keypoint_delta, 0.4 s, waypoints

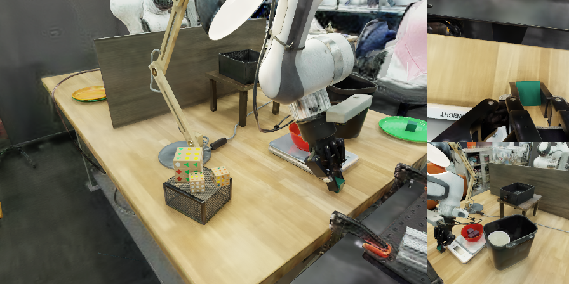R 274 413 528, 35 86 -37, -73 0 -68, 25. Camera 433, -1 49 87, 100 2 0

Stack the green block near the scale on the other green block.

R516428516475501476512499511
